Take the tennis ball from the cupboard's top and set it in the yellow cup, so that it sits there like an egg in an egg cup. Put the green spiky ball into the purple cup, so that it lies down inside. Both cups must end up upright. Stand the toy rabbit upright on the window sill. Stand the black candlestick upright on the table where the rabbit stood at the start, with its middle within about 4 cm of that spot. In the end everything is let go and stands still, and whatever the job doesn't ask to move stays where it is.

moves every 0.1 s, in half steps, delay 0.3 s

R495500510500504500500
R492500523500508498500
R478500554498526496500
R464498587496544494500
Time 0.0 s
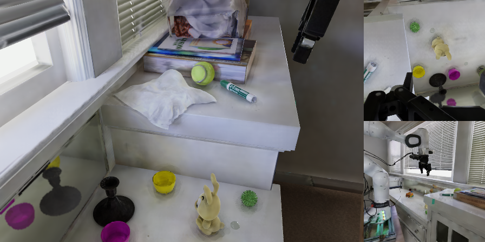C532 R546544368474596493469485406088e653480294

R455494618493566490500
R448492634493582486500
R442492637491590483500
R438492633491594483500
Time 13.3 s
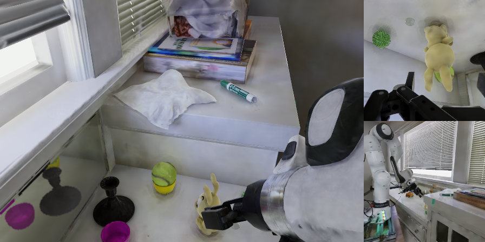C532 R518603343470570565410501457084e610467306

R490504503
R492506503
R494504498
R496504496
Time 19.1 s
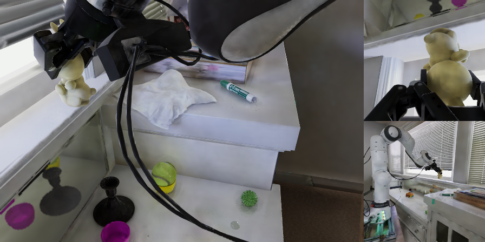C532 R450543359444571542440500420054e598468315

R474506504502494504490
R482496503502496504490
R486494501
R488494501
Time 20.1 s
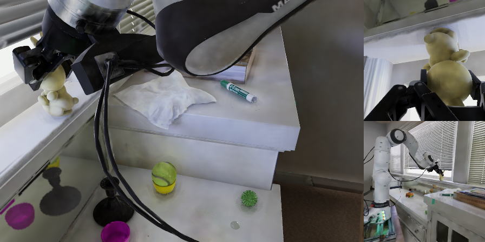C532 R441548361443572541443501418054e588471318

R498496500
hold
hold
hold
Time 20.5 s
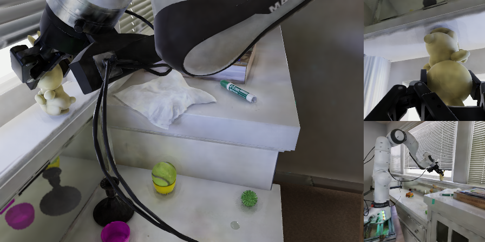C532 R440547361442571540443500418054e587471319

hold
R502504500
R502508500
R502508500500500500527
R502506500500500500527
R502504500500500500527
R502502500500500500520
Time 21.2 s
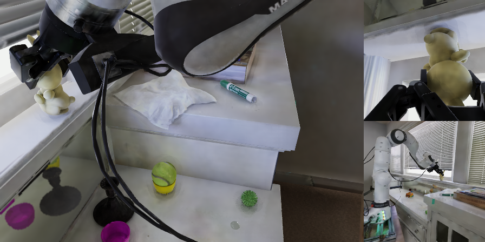C532 R440548361442571540443500418054e587471319

R502502500500500500511
hold
R510494495
R517486491
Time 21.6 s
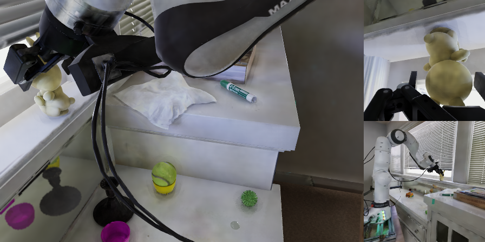C532 R440548361442570540443500418080e587471319

R537468479
R556452468
R574462464498500496500
R586482466495502492500
R594528475493504486500
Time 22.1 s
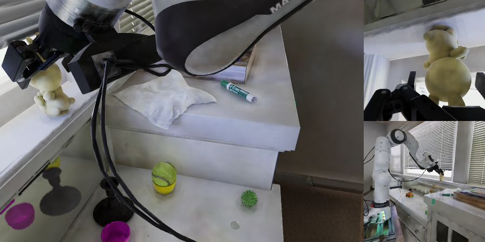C532 R440547361441570541443500418081e587471319

R599564483491506481500
R600610493482510471495
R600640503477514466495
R593660511473516460492
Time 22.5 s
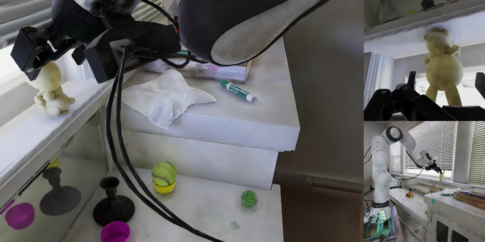C532 R447543357441571540442498418081e595468316

R581670514469516456500
R550676518469514458495
R522678522471512462500
R496660524480508471500
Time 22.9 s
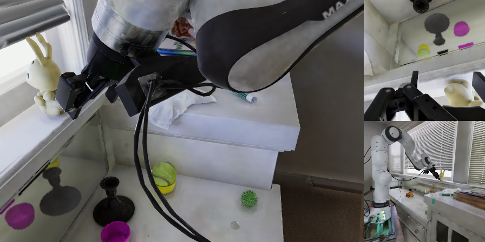C532 R460563358456582535435498424073e595469316

R478640526486504479500
R473602520493500486500
R475570516495498492500
R481536509
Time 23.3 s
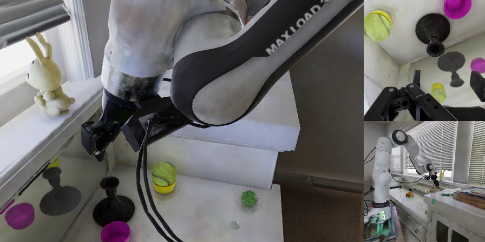C532 R464588361472592527430499429069e583472320

R488514505
R494500502
hold
hold
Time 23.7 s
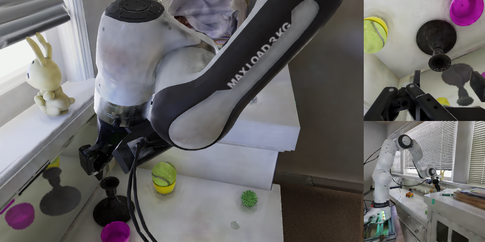C532 R462599364476594525429501430069e574477323

hold
R504502498
R504502498
R504502498
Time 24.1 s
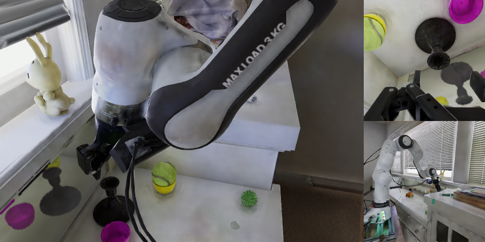C532 R461599364476594525429501429069e573478324

R504502498
R504502498
R504502498
R504502496
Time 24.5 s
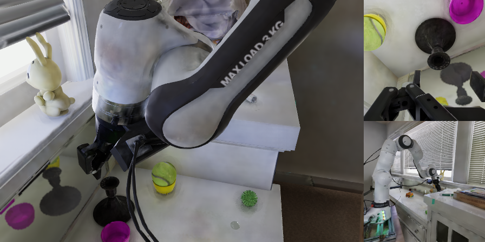C532 R461599364476594524430500429069e573478324

R500514500
R496526504
R491554513
R481576519
R472580522
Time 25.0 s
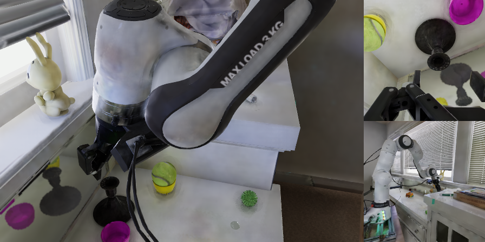C532 R461600364476594524430501429069e572478324

R466576527
R468556524
R472536522502500506500
R477516518502500506492
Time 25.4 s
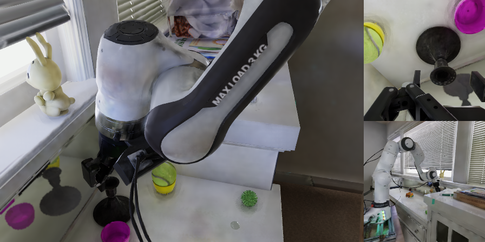C532 R461609365478595522430501429069e568481326

R481502513504500506492
R485498511504500506488
R487496509504500506494
R486498507504500506460
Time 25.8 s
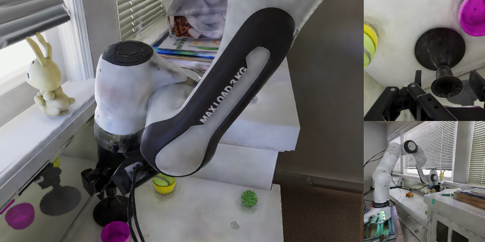C532 R459616367478595522430500429064e563485328

R488498507504500504460
R490498507504500504460
R492500505502502502460
R494500500502502502460
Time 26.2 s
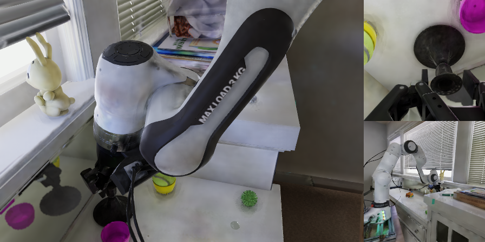C532 R458616367477595522430500429047e562486328

R496500500500502502460
R498500498500500500460
hold
hold
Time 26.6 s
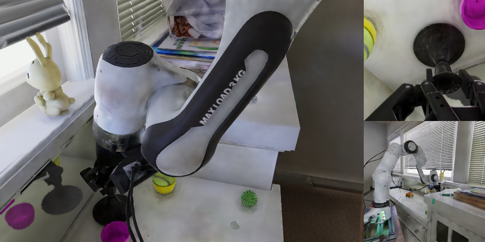C532 R457616368476594524430500429041e562486328

hold
R502486498
R502472498
R516436501
R530402504500502500490
R575372504498516498490
R619352505498530496490
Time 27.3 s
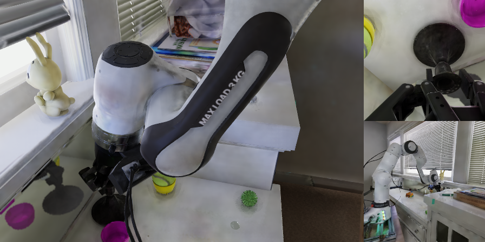C532 R457615368476594524430500429041e563485327

R656372490496544496490
R679398475496552496490
R690446446496558496490
R695484427496562496490
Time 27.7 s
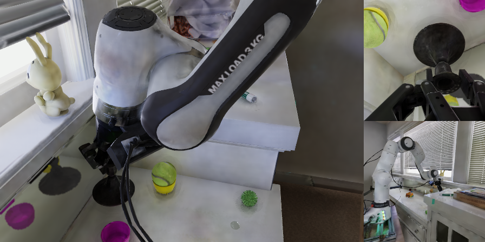C532 R459603370476593526426500433041e569480326

R694524413496564496490
R690550408498564496490
R662568418498554498490
R633578432500544498490
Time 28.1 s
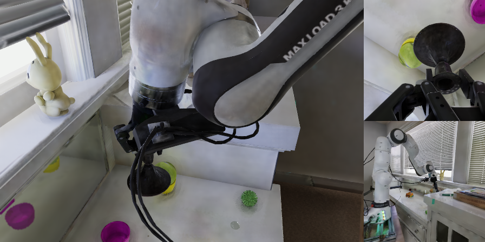C532 R483593366486594531408499460041e588471320

R591572457500526500490
R556564474500514502490
R529552488500506502490
R516544497
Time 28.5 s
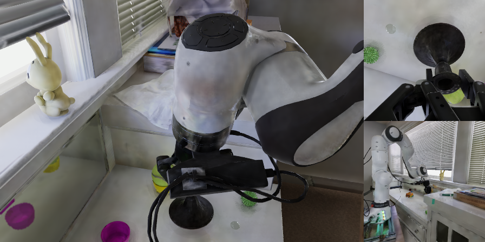C532 R504605355497595532401501486041e595469317

R510532501
R508522503
R506510504
R504502506
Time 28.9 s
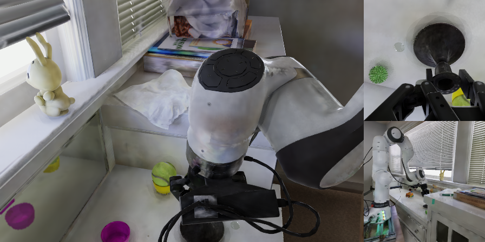C532 R508613352497595533400501490041e592469318

R504498506
R504496506
R504496506
R504496502
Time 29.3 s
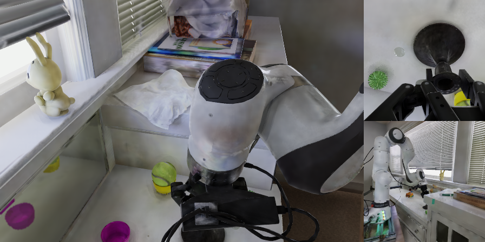C532 R509615352498595532400501491041e590470318

R504496498
R504496496
R504496496
R504496498
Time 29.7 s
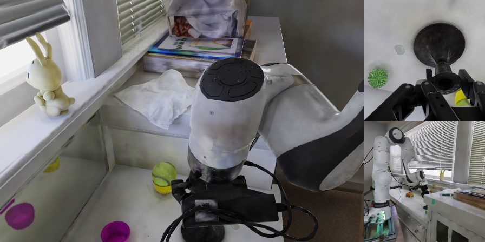C532 R509615353497595532400500491041e590470319

R504496500
R504496500
R504498500
R504498500
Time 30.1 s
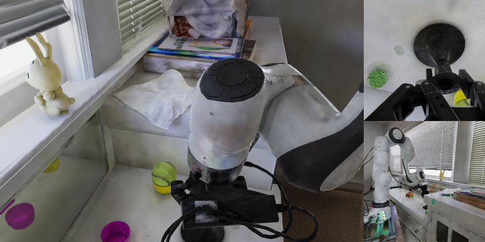C532 R509615352497595532400500491041e590470319

hold
hold
hold
hold
hold
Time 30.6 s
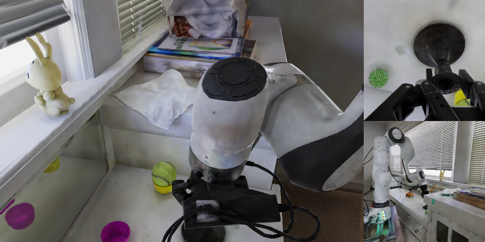C532 R509615352497595532400500491041e591470318

R500506500
R500510500
R500508500500500500524
R498508502500500500524
R498508502500500500524
R496508502500500500518
R498498498500500500509
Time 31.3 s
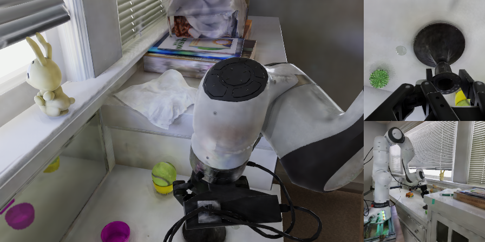C532 R509615352497595532400500490044e591470318

R498486494
R503470490500502498500
R511454487500504496500
R536458497499510492500
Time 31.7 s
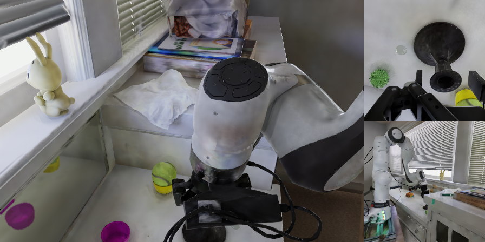C532 R509615352497595533400500490065e592470318

R555466506499512488500
R588484527499522480500
R610498546500530474500
R617506557498530474500
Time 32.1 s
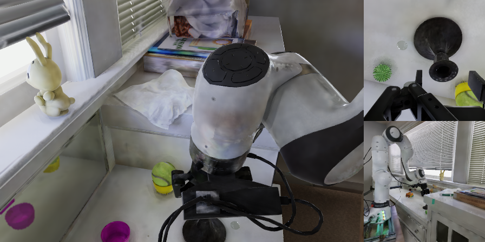C532 R509610353498594533400500493065e595469317

R611510560498528476500
R586522548497518484500
R565532537497510488500
R542536525497504492500
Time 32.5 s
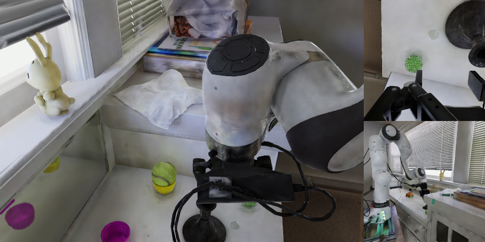C532 R522609359511593534401509506065e601468316

R525540518
R511534509
R502528506
R498520504
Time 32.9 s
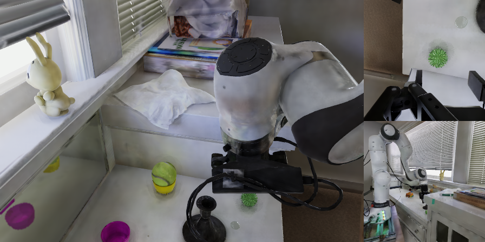C532 R534612366520592533402516514065e601468317

R496516502
R496514504
R496514504
R496512504
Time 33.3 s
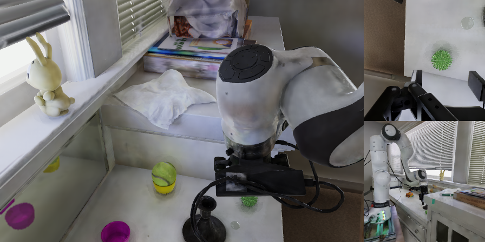C532 R536614367520592532402517514065e600468318

R496508502
R494504502
R494500502
R494498500
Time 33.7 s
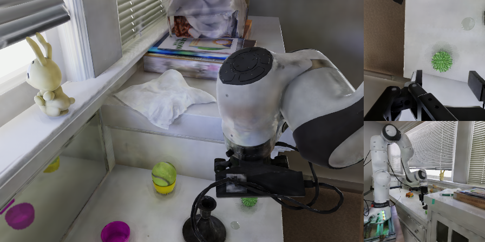C532 R536615367520593532402517514065e599468319

R496498500
hold
hold
hold
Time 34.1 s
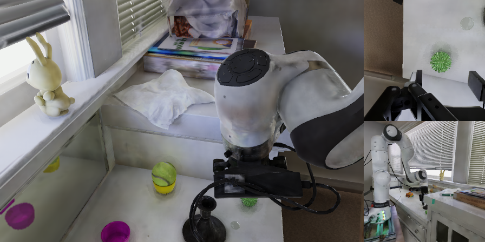C532 R535616367520593532402517514065e598468319

hold
hold
hold
hold
hold
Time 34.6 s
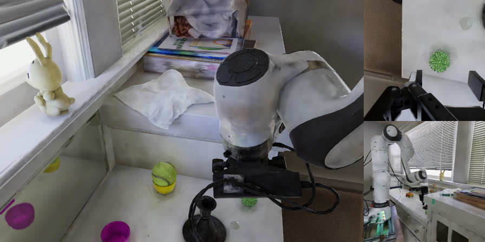C532 R535616367520593532402517514065e597468319

R504512504
R507524508
R511552517
R514576523
R514584525
R514582525
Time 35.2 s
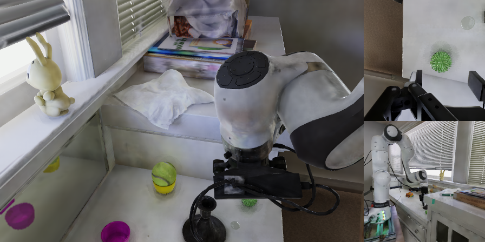C532 R536617368521592533402517514065e596469320

R506564522
R499546518
R495526512498500504491
R495514508498500504491
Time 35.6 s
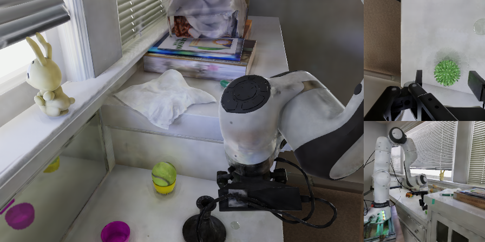C532 R539627371521592533403518514065e588471325

R496506506498500504460
R496502504496500504460
R496502504496500504460
R498502502496500502460
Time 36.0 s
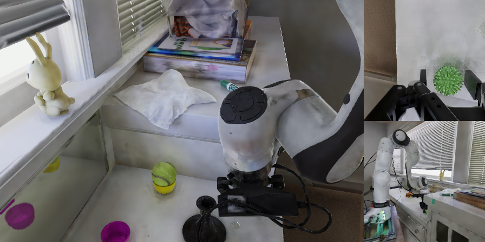C532 R539632372522592533403518514054e583474327

R500502502498500502465
R500502500498500500470
R500502500498500500470
R500490500498500500470
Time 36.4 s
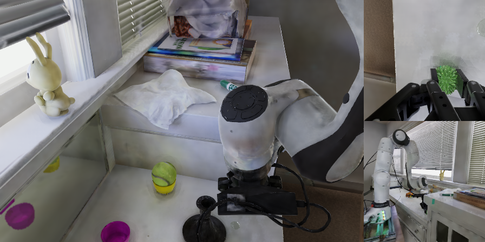C532 R538632373521592532402517514029e583474327

R500480500
R490458503
R482438501
R450430504496492500490
R426428504496486500490
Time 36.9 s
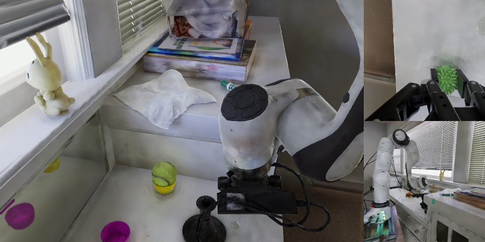C532 R538631373520592532402516515030e584473327

R389436496492478501490
R365444486490472501490
R347452465488466501490
R338460448486460501490
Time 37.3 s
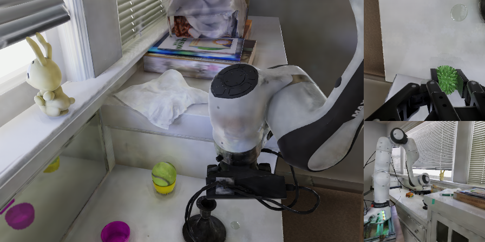C532 R531625375517593532402514512030e587472326

R338468426484458501490
R341472414482456501490
R344476403482456501490
R348478399484456501490
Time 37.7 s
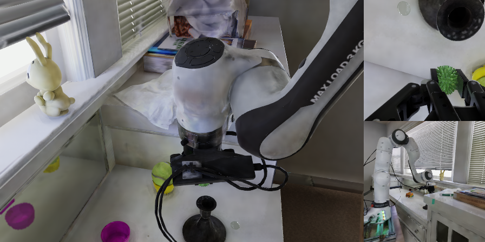C532 R510616373507595530400509496030e585472324

R356488398486460499490
R366498400486466499490
R391520414488474497490
R414538428490480495490
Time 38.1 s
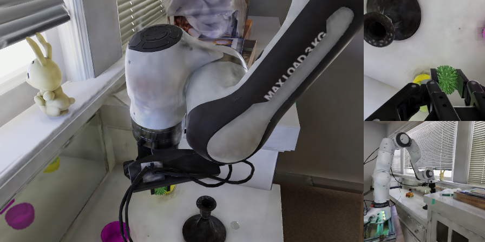C532 R483610360495597523404502472030e577476323

R446560448491486493490
R465572461493490492490
R480570469496494494490
R486562475496496496490
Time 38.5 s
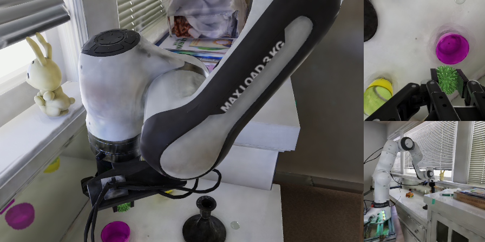C532 R467612349491598518408499460030e569480324

R489542481
R491528485
R491512487
R493504484
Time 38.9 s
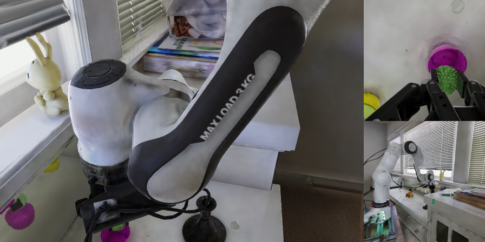C532 R465621347493598516409500458029e562485325

R495500484
R495500484
R497500484
R497500484
